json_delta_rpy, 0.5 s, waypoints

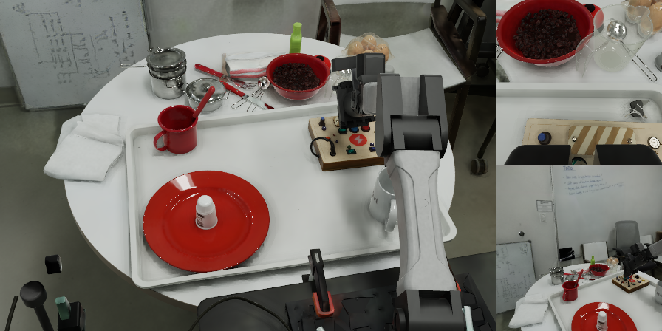R 627 -121 58, 73 0 -68, 0 -100 0, 0. Camera -277 288 947, 67 -13 -73, -20 -98 0

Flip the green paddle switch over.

{"arm": {"position": {"x": -10.9, "y": -14.3, "z": 32.4}, "rotation": {"roll": -0.1, "pitch": -0.1, "yaw": -0.3}}}
